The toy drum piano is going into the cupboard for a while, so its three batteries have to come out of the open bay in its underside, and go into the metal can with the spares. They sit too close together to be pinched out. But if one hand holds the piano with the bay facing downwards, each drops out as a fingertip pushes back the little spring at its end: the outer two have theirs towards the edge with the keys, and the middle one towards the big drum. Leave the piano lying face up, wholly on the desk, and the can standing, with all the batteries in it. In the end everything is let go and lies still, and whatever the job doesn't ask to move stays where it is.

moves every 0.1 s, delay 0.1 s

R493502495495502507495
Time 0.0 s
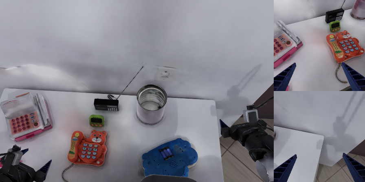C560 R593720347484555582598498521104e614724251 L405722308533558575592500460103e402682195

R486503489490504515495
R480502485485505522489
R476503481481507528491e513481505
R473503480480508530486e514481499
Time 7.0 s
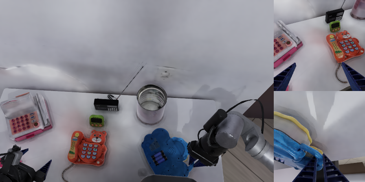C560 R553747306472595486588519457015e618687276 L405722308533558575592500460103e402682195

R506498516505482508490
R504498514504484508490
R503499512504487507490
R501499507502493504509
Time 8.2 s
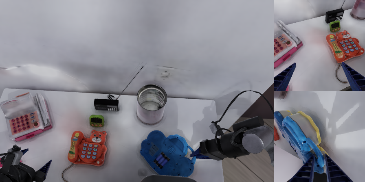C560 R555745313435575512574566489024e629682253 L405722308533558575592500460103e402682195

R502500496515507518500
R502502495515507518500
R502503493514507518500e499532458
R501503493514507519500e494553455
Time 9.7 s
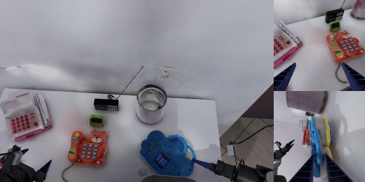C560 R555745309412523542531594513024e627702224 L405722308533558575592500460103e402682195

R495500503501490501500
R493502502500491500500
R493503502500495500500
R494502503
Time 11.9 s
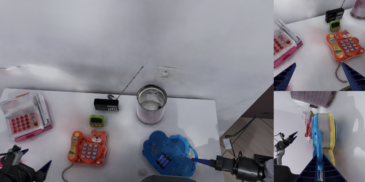C560 R553740310408523531529594518011e628702231 L405722308533558575592500460103e401683195

R508480502497501502490
R509480505495502504490
R513482511492503505490
R516483515488504507490
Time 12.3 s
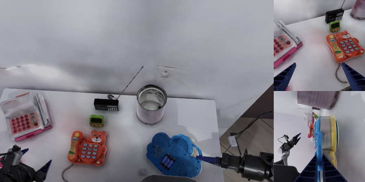C560 R557733311408521532525596509011e629698232 L405723308533558575592500460103e401684195

R518482520486505508490
R519483521486505508490
R520483521486505508490 L501500502
R520483521485505509490e499505515 L502500504500501501500
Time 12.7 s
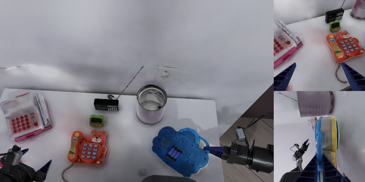C560 R565726321408519534513597481011e629696239 L405722309533558575592500460103e400684196

R520483521483505510490e498508515 L507501513502503503493e492505510
R520482521483506511490 L512503522503504504493e488504515
R521483520480506512490 L521502534505507506481
R521485519477506514490 L526502541507509508484
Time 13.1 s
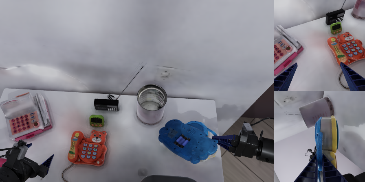C560 R572721328408516536498589455011e628698244 L408723318532557576589508456090e396684202

R522485520476507515490e496508516 L533500544509511510476
R522486519476507515490e495510514 L536499545511511511483
R520485517476507515490 L540495541514512511473
R519485516475506515490 L542493537515513512480
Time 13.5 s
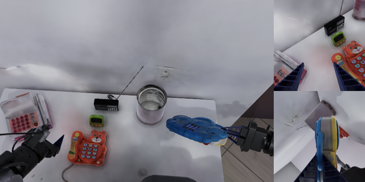C560 R580717335409512540476563426011e627700250 L421722337535550579578531446059e388680217

R513488511475505516490 L543491532517514512472
R509489508476505516490e497507503 L543489527519515512481
R505491504475503515490e498509499 L540489520520515511472
R503489501476503516490 L540487515522515511481
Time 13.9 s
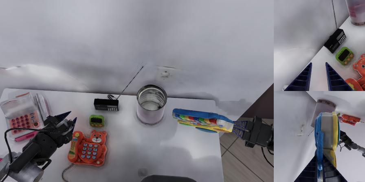C560 R584714339409509541462521410011e626700253 L436717350543534583557561445023e384679230

R502491500476503516490 L537487510522514509478
R501493500475502516490 L537484506522514507486
R499493500475501516490e499506495 L533485503523513506500
R499491500475501516490e498509494 L532484501524513505500
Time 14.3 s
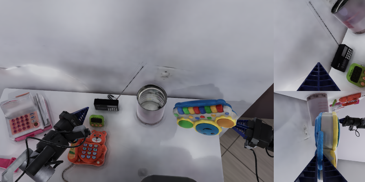C560 R584712339409506540459476412011e627700251 L451710354557513581536585461000e384690237

R498489500476500517490 L531484500524513503500
R496489500476499516490 L531483499524513502500
R494490501475497516490 L530481500524514501500
R494490501475496516490e497508503 L529478501523514499500
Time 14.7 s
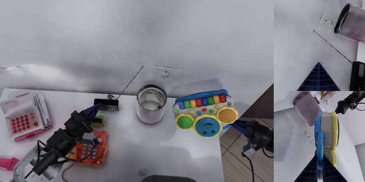C560 R582709339407501538471435430011e626702250 L465702354572488568527596488000e386699247

R493489501476496516490e496511503 L527477503522514498500
R493485501477497517490 L527475503522515496500
R488486501477494517490 L522478505518513496500
R483489502477492516490 L518482505514511497500
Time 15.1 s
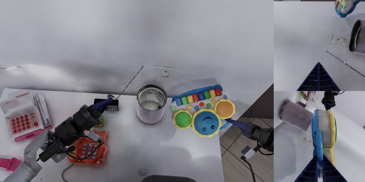C560 R578706340406494532492409460011e625704253 L476692355583468544530595512000e390704261

R477487503478489516490e489515518 L512488503509507498500
R472486504480486516490e485520524 L506494503504504499500
R474483504485487515490 L502499501
R477486504487489512490
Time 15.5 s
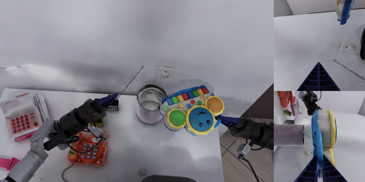C560 R568702340403482519517402492011e621709259 L479688356586463535533593518000e393706269

R484490503491492509490
R490492502495495506490e489513509
R497494501498498503490e493511503
R502493500
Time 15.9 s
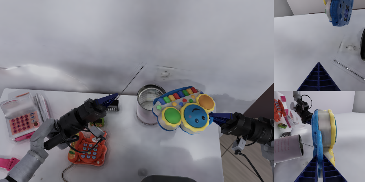C560 R562701341404476512524403505011e617712264 L479689356586463535533593518000e393706269

R503496500
R502497500
R502497500
R502497500
R501498500
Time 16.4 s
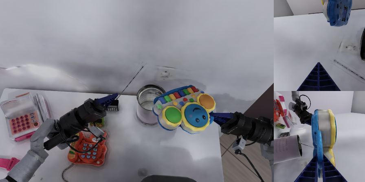C560 R562700341404476513525403504011e616712264 L479689356586463535533593518000e393706269

hold
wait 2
R493498503501501501490 L501500501
R487497506501502502490
R478495509502502504490 L505499502
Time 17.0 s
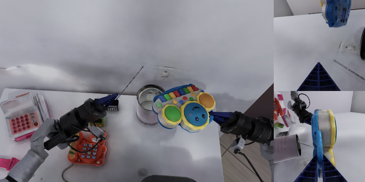C560 R560699342404474514526404503011e615714264 L479689356586463535533593518000e394707270

R472494511503503505490e486519502 L510500504
R469493511503503505490e483521504 L517500507
R470492512504503505490 L522500510
R469492512504503504490 L524499511
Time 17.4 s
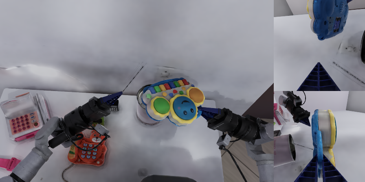C560 R549697347408466518534406498011e610721265 L485689359586463535533593518000e397709273

R467492512503502504490 L525499511
R470493510503502504490 L525499511
R473494510503502504490 L525499511
R481496506502501502490 L524499510
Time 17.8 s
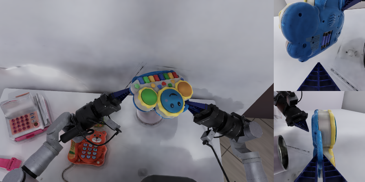C560 R537694352411460521540408493011e604725267 L496689364586463535533593518000e402712280

R487497503502500501490 L522500509
R493498501 L515500507
R496500500 L509500504
R498500500 L504500502
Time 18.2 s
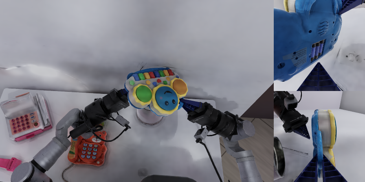C560 R534693353411458521541409492011e602727269 L502689367586463535533593518000e407713284

R498500500 L502500501
R498500500
R498500499
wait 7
L510500503
L519500506
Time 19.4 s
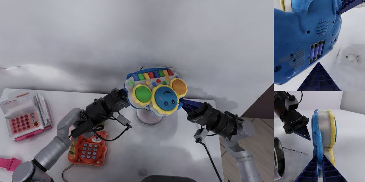C560 R534693353411459520540409491011e602727269 L504689368586463535533593518000e409714286

L523500507501500501500
L522500508
L514497504
L506494501
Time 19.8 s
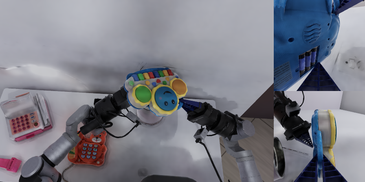C560 R534693353411459520540409491011e602727269 L512688371586464535532593519000e413714289

L501494501
L500495501
L499497501
hold
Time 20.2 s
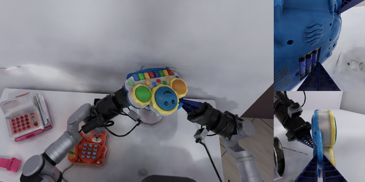C560 R534693353411459520540409491011e602727269 L512687372586464535532593519000e414714290

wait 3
L499498501
L499497503500500501500
L498497504
L498498504
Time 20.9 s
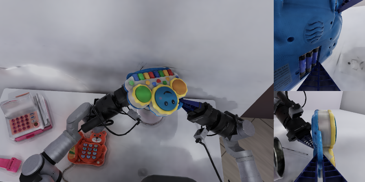C560 R534693353411459520540409491011e602727269 L512686373587464535531593519000e414713291

L498499503
L498499504
L498499504
L498499504
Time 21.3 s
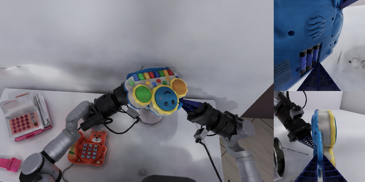C560 R534693353411459520540409491011e602727269 L511686374587464535531593518000e414712292

L497499505
L497499505
L496500506
L496501507
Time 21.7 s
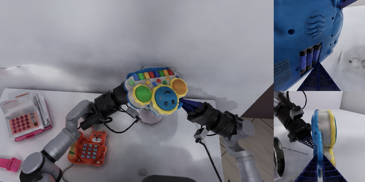C560 R534693353411459520540409491011e602727269 L511686374587464534531593519000e414711292

L495502507
L497502504
L497504501
L496506500
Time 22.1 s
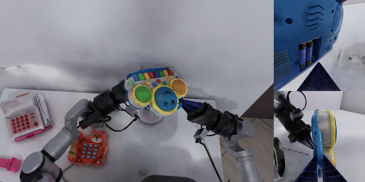C560 R534693353411459520540409491011e602726269 L509687376587464535531593519000e413711292

R502498501495498500490 L494509493500500501500
R504497502491496500490 L492511487501500503500
R505494502488495499490 L495510479501501505500
R505493503485494499490 L498508475501501506500
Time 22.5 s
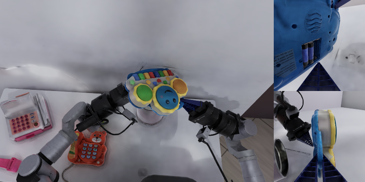C560 R535693353410462521540408506011e605723269 L507690371588467534527594519000e410711289

R505493502488494499490 L504504478501501506500
R503494501491495499490 L509501484501501505500
R502496501495497500490 L508499492
R501497501 L506498497
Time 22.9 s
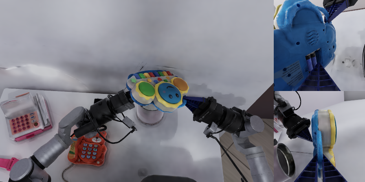C560 R537691354408467520537410521011e608719270 L510690364590472532522595520000e406709286

L505496500
R500498500 L505495499
R499498500 L504496498
R499498500e496504500 L503498497
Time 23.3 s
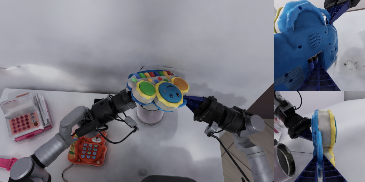C560 R537691354408466520537410522011e608719271 L511688364590473533521596520000e407708287

Re496505500 L502499498
hold
hold
hold
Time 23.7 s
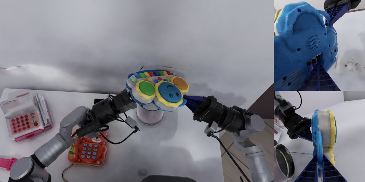C560 R537691354408466519538410522011e608719271 L512688364591473532521596520000e407708287

L500499499502501501500
L499498498503501501500
L499498498
L501499497
L501499496
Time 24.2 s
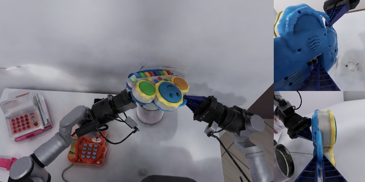C560 R537690354408466519538410521011e608719271 L512687363591473531520595522000e406708287

L501499496
L501499496
L502499496
L502499496
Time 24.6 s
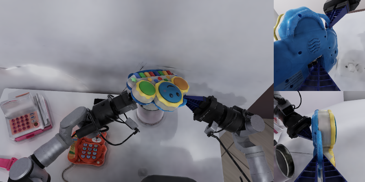C560 R537691354408466519538410521011e607719271 L513688362591473531520595522000e406708287

L502499496
L502500496
L502500496
L501500496
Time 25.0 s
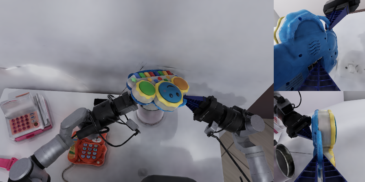C560 R537691354408466519537410521011e607719271 L513688361591473531520595523000e406708286

L501500496
L501501496
L501502496
L501503495
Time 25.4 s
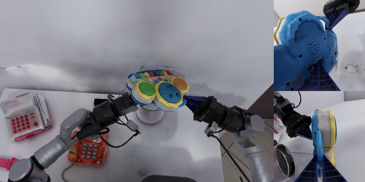C560 R537691354408466519537410522011e607719271 L513688360591473531520595523000e406709286

L500503496
L498504498
L496506499
R500500499504502500490 L494506503500500499500
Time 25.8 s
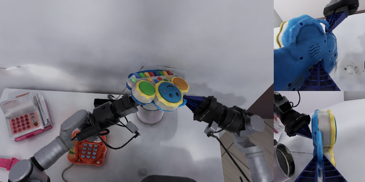C560 R537691354408466519537410522011e607720271 L513689359591472530521595523000e406710285

R500501499508503500490 L492504507501500498500
R500502500512505500490 L490502511502500496500
R500503500515507500490 L489500513503500495500
R501503500516507500490 L491498515504501495500
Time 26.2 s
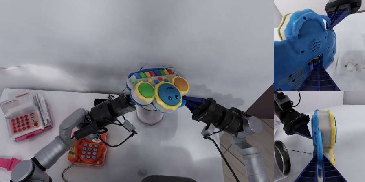C560 R536692354409463520538408503011e604723270 L509690362590467529526593525000e408712286

R501503500516506500490 L493495516505502495500
R501502501515506500490 L497495517504502496500
R500502501515506500490 L500495517504502496500
R501500501512505501490 L503493512503501497500
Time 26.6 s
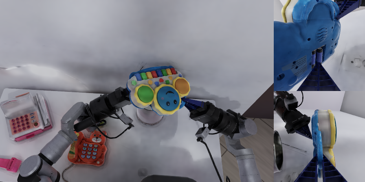C560 R536694354411458519538410478011e599727271 L507686368588458522534589531000e414713291

R501499501508504501490 L505493509502501498500
R501498501504502500490 L505494503
L504497501
L503497500
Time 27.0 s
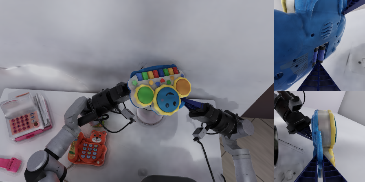C560 R536694355412456519538412471011e597729271 L509683370588456521536588533000e418712294

L504494498
L502495500
L500497501
hold
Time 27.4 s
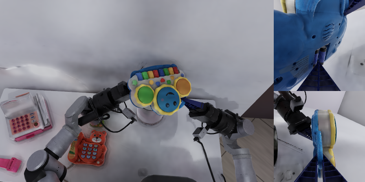C560 R536694354412456519538412471011e597728272 L509682370588457521536588532000e418711294

hold
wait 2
L500498503
L500497505500500501500
L500498505
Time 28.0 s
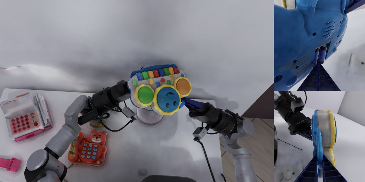C560 R537694354412456519538412471011e597728272 L509681371588457521535588532000e418711295

L500498504
L500499503
L500499503
L499499504
